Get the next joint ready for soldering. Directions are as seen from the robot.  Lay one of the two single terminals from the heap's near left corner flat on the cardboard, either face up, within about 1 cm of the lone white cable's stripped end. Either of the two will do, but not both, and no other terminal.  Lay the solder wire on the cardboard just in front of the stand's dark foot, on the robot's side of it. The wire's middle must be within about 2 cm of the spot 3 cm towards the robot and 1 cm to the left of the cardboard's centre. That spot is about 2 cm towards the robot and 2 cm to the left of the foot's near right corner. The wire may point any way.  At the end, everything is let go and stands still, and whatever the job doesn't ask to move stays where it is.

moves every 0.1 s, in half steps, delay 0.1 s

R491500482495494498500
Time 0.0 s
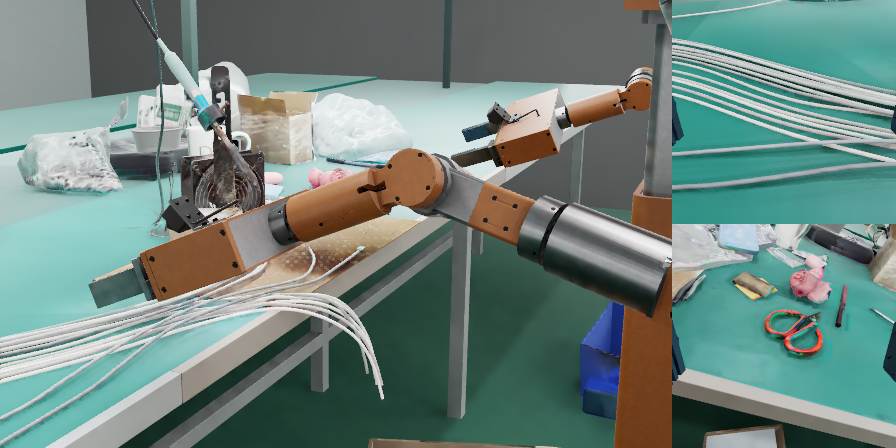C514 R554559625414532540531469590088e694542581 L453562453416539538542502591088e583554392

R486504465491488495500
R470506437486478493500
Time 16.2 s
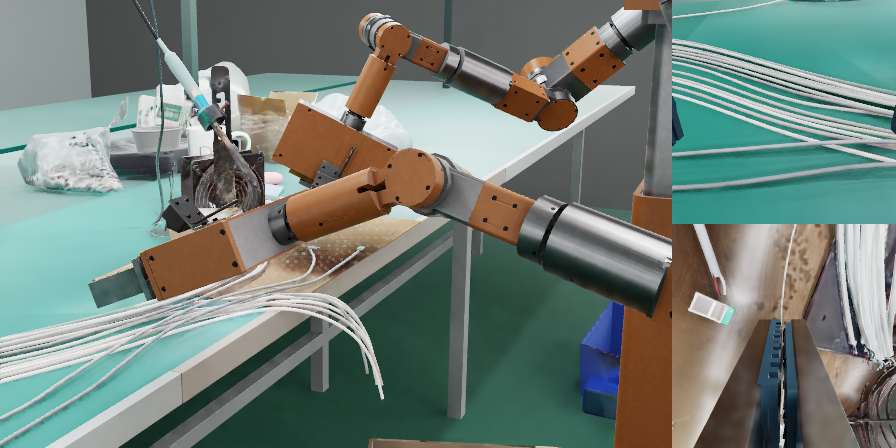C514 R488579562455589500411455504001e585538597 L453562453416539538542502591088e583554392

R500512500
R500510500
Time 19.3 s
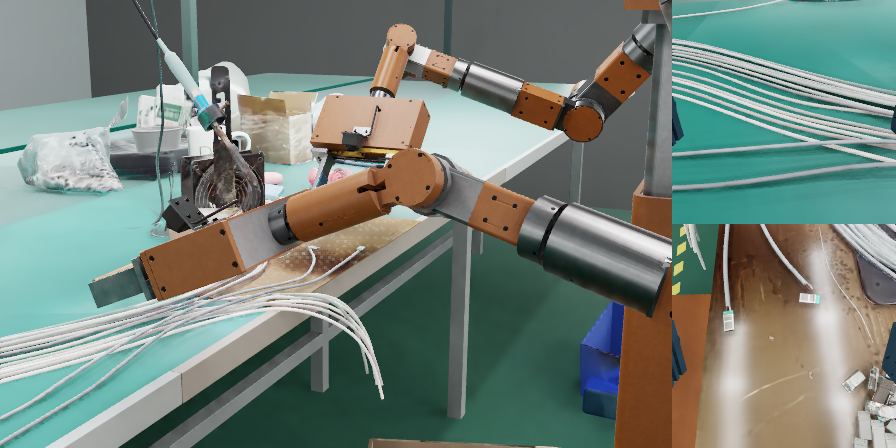C514 R505569567468574440411500546087e599543605 L453562453416539538542502591088e583554392

hold
hold
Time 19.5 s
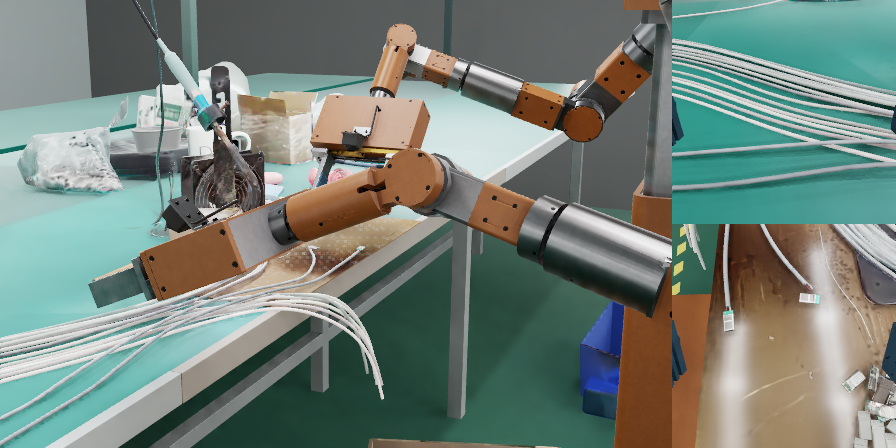C514 R505569567468574440411500546087e599543605 L453562453416539538542502591088e583554392

hold
hold
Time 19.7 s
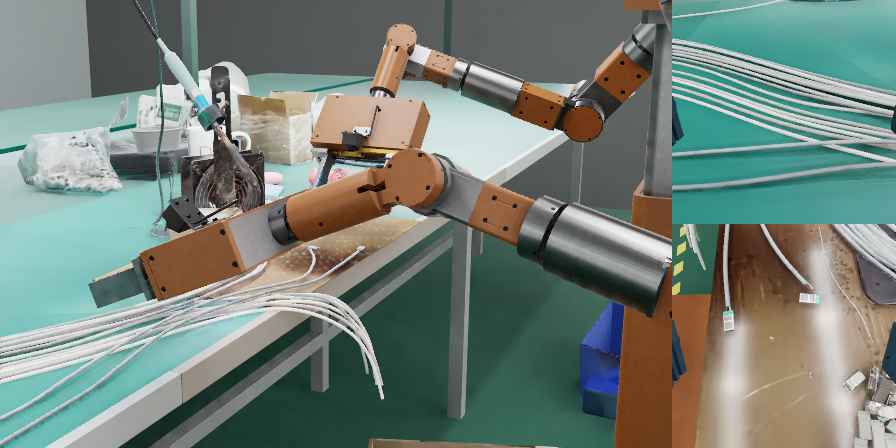C514 R505569567468574440411500546087e599543605 L453562453416539538542502591088e583554392

hold
hold
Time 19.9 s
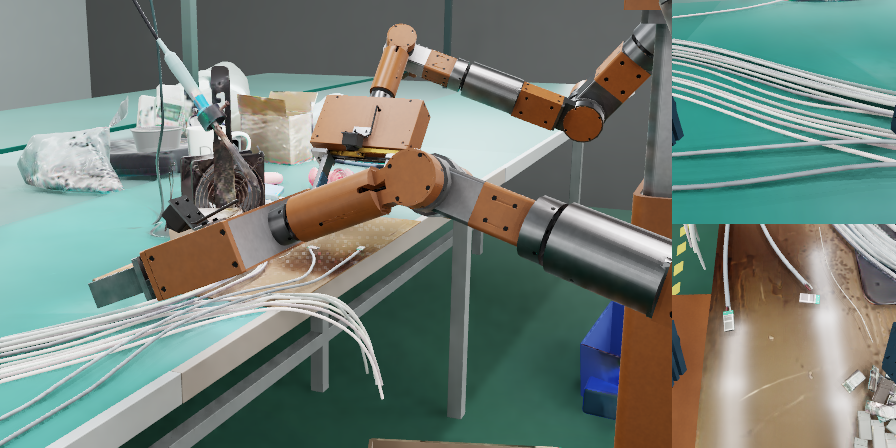C514 R505569567468574440411500546087e599543605 L453562453416539538542502591088e583554392

done
